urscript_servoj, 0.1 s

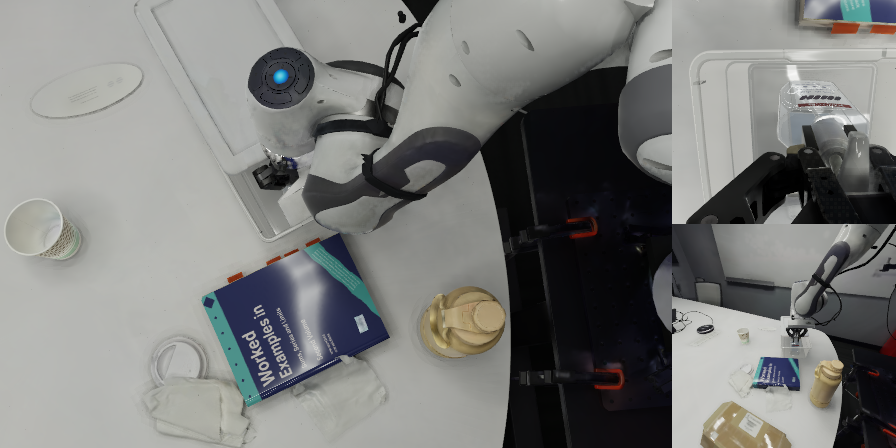R joints -31 39 6 -118 -11 155 49, 522 -234 126, -2 2 -100, 92 38 -1, 26. Camera 504 61 1130, -2 -21 -98, -99 10 0
servoj([-0.5458, 0.6731, 0.1009, -2.0511, -0.1881, 2.7061, 0.8605])
rq_move(179)

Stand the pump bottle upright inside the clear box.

servoj([-0.5324, 0.6796, 0.0861, -2.0590, -0.2048, 2.7502, 0.8699])
rq_move(254)
